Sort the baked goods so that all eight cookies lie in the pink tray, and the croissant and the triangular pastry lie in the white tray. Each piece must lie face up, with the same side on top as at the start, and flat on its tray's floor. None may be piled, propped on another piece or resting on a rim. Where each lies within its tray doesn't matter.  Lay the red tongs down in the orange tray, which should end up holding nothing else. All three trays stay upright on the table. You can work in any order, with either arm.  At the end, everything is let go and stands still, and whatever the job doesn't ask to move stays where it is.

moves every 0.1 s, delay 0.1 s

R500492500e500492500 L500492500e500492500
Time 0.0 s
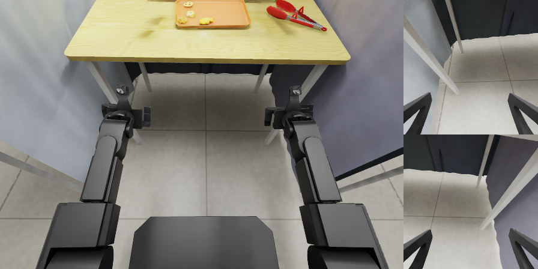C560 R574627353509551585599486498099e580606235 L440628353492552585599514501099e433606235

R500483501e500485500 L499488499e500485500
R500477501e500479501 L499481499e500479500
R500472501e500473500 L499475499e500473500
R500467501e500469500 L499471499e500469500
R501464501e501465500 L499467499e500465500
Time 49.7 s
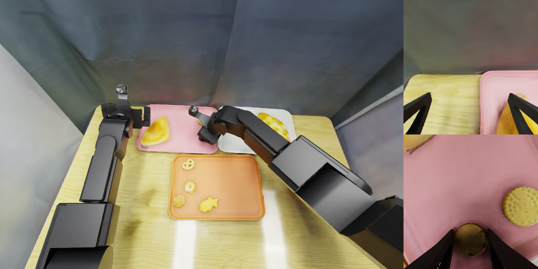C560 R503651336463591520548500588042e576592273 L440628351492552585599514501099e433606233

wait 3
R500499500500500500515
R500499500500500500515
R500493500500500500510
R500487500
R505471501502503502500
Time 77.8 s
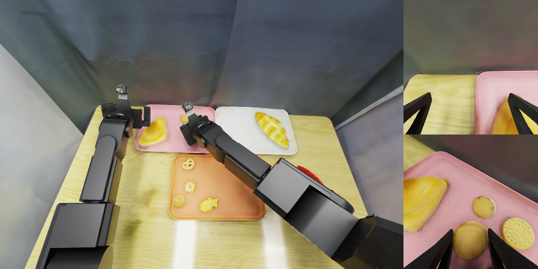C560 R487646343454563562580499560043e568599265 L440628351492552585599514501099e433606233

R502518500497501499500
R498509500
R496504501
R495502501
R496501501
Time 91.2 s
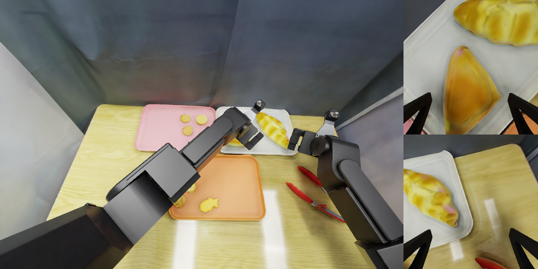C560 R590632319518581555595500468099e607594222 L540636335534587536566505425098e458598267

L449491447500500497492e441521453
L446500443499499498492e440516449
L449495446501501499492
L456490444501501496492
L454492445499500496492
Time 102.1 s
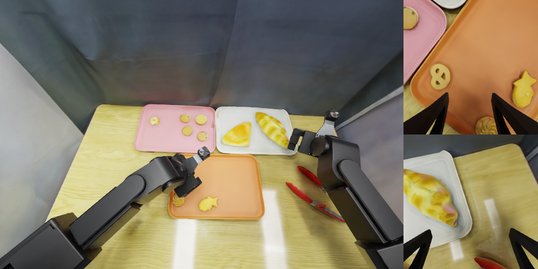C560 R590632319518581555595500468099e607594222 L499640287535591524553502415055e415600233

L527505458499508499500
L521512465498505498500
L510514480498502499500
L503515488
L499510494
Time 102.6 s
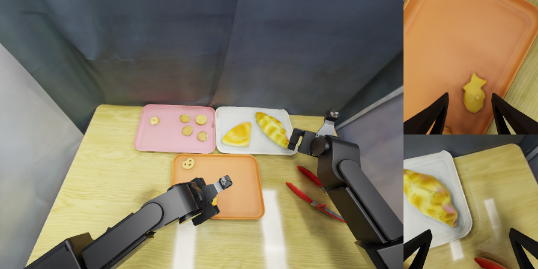C560 R590632319518581555595500468099e607594222 L508644276539590521546502411055e420602228

L499505494
L500501494
L501501494
L501501494
L501501495
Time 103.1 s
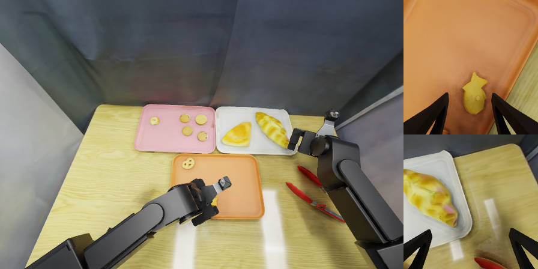C560 R590632319518581555595500468099e607594222 L507645275538590520546501411055e420602228

L501500497
hold
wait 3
L500506499
L501512499499501500500
L499518498
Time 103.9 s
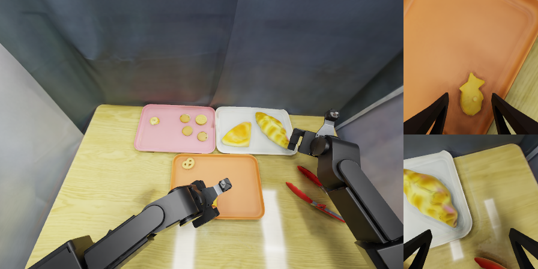C560 R590632319518581555595500468099e607594222 L508647274539590520545500411055e420602227

L499518500
L499513501
L499509501
L499503502500500500495
L498502502500500501495
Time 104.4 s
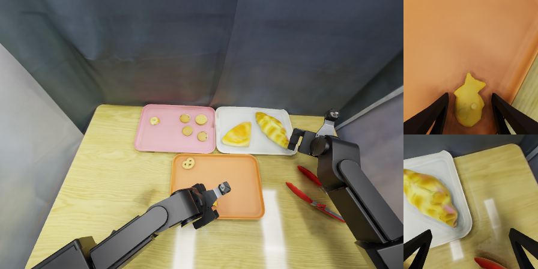C560 R590632319518581555595500468099e607594222 L508652274539590519545499411054e421603227

L498502501500500501492
L498502501500500501492
L498502501500500501492
L499502501500500500492
L499502501500500500492
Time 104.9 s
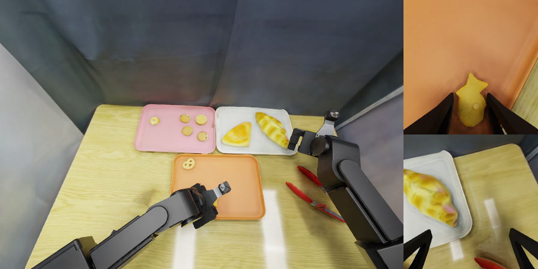C560 R590632319518581555595500468099e607594222 L508652274539590520545500411040e421603227

L498502501499500501492
L497502500499500501492
L498502501500500501495
L498502500500500501495
L498497500500500501506
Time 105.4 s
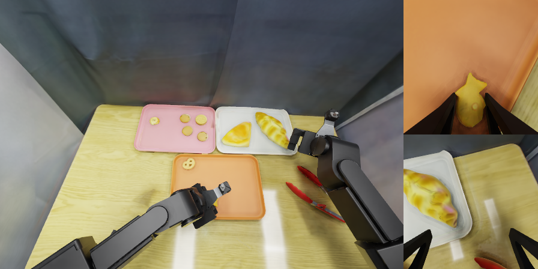C560 R590632319518581555595500468099e607594222 L509652274539590520545500411037e421603227

L498493500
L499480501
L501467502
L503466504502500497500
L503470505502500496500
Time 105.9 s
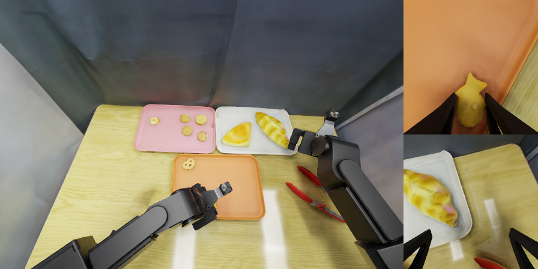C560 R590632319518581555595500468099e607594222 L508646272536591517544500410037e421603227

L500482505502499497500
L499487507503499498500
L497491506
L497491506
L498491506
L498491506
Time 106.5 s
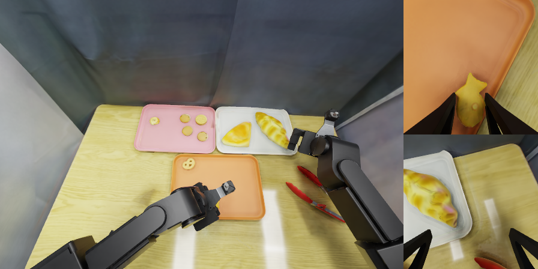C560 R590632319518581555595500468099e607594222 L509644272538591517543499410037e421603227

L498493505
L498496504
L498498503
L499498502
L500498502
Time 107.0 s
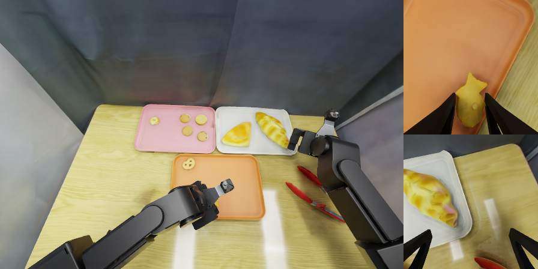C560 R590632319518581555595500468099e607594222 L508642273538591518544499410037e420602227

L500498502
hold
hold
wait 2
L496499505
L492499509500499500500
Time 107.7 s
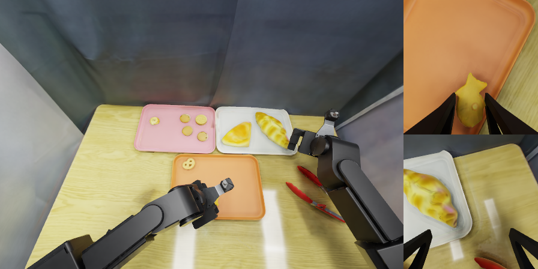C560 R590632319518581555595500468099e607594222 L508642273538590519544500410037e419602228

L480500522500495500500
L471500530499491500500
L459501544500486502500
L454501551500482501500
L450504554499478501500
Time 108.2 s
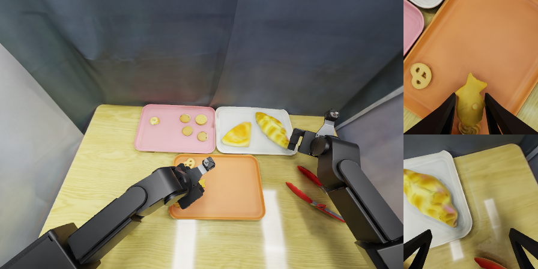C560 R590632319518581555595500468099e607594222 L494640291536590526560499420037e414599231

L448505553499476502500
L450504551499476501500
L451503551499477501500
L453504549499479501500
L457504546498481500500
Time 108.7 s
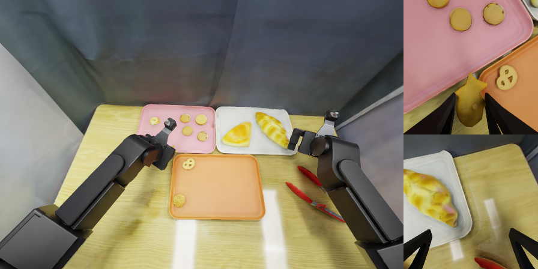C560 R590632319518581555595500468099e607594222 L469639318522590539587501450037e411597236

L463507539498484500500
L468508536498487500500
L478517525498492499500
L485524519498495499500
L493530505496497500500
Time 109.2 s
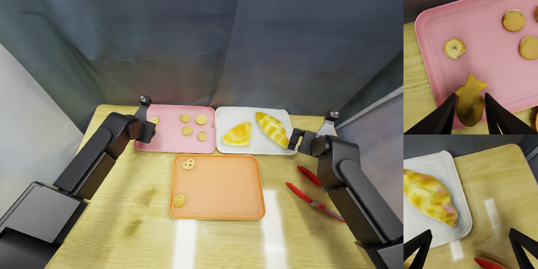C560 R590632319518581555595500468099e607594222 L454641334514589543594501467037e411595244

L500529499497498499500
L505522496
L505517494
L505511494
L506509495
